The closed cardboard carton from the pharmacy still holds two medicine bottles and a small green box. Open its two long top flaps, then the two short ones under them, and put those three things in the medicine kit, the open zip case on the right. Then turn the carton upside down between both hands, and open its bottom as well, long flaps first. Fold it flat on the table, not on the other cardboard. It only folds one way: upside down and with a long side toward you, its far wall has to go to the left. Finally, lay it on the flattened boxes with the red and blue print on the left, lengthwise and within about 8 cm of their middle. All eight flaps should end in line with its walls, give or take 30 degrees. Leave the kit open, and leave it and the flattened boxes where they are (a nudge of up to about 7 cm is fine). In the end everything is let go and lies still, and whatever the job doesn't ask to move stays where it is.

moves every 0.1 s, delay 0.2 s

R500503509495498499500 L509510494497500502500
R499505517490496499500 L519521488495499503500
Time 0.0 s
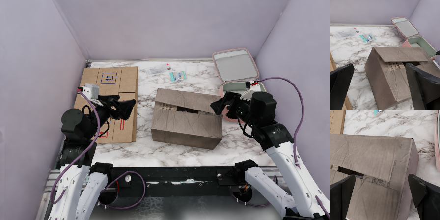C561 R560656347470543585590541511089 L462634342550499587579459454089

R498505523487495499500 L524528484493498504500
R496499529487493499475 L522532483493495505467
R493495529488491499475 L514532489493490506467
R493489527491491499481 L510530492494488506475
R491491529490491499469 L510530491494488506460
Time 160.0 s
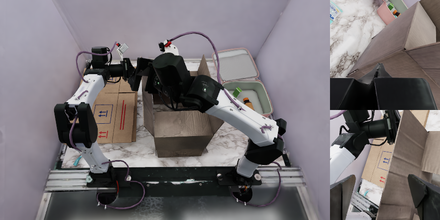C561 R478616348445534576579552533088 L475654385592523531538434436000

R521497502512488490500 L529494518503517494500
R525497503513487488500 L539495513502518496500
R526495502514486488500 L546495502501517498500
R523492501514487489500 L544492494500515500500
R524494502515485487500 L530491479500511500500
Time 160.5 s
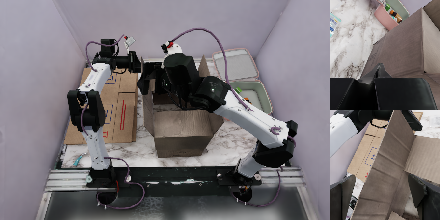C561 R485619349442535574581539545088 L480656397596520520528434431000

R526498502516484485500 L515494468499507500500
R527500502517483483500 L503498470497504499500
R527500502518482482500 L500492476499503499500
R523497500518481482500 L500481487504502498500
R521498500519481482500 L500480489505502498500
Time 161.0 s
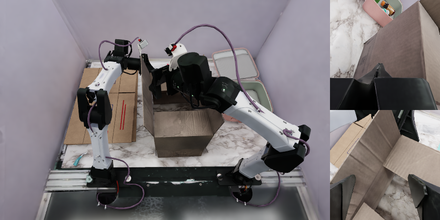C561 R495623351439537570578515561088 L492660393597522507521431430000

R518499500519481481500 L499482490504502498500
R517501499518481481500 L499483490503502498500
R516499500519481481500 L499484491503502498500
R517500499518481480500 L500489492502502499500
R517501498518481480500 L500496495
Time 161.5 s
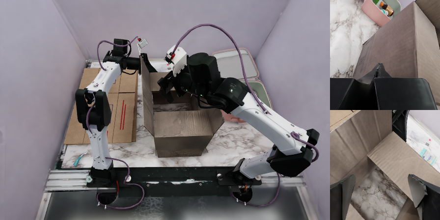C561 R502626352435539565565486574088 L492656392597521508520434428000

R517501498518481480500 L500503498
R517504498517481479500 L500505500
R517504498517482478500 L500505500
R517504499517482478500 L500505501
R518505498516482478500 L500504501
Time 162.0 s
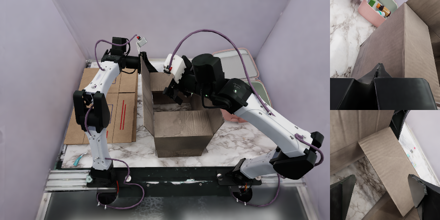C561 R506628353432542560545458579088 L492653390598520506518435426000

R518505499515483479500 L500504502
R517504498514484482500 L500503502
R515503498512485484500 L500503502
R514503497510486486500 L500503502
R513500498510487487500 L501503502
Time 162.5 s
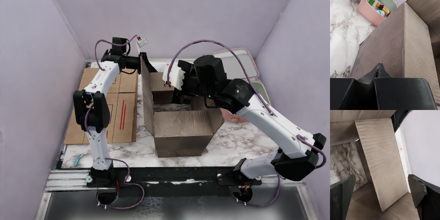C561 R511630354433548557519437575088 L492654390598520506518435427000

R513501497509488487500 L501503502
R511501497508489489500 L500503502
R509500496505492492500 L500502502
R507500496503494495500 L500502502
R505499496501495498500
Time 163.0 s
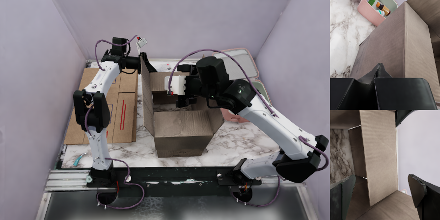C561 R514632355435552555501428569088 L492654390598520506518434427000

R505498496500496499500
R505498495500497500500
R504497495500497500500
R504497495
R502498497
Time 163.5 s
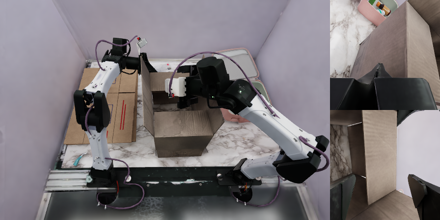C561 R515632355435552555497426567088 L492655390598520506518434427000

hold
hold
hold
hold
hold
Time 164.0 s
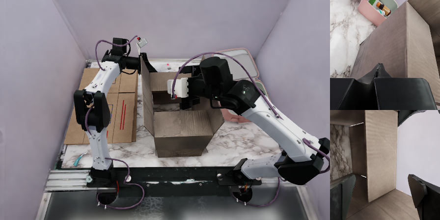C561 R516631354433552553496426567088 L492655390598520506518434427000

R490508509
R480516517
R479516518
R473523524
R471523526
R475516522
R472518524
